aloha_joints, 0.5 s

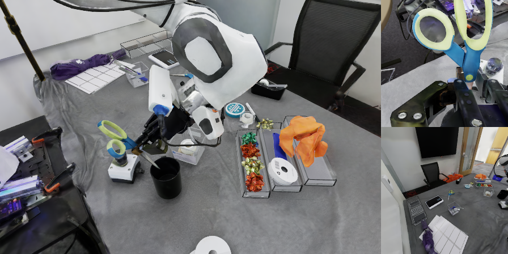R joints -28 41 -12 -81 -1 72 -13, 367 -322 207, -68 38 -63, 50 87 -1, 21. Camera 265 -721 617, 40 62 -68, 82 -58 -5
[-0.497, 0.722, -0.210, -1.417, -0.019, 1.256, -0.222, 0.24]

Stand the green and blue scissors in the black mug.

[-0.515, 0.936, -0.202, -1.251, 0.021, 1.303, -0.216, 0.00]
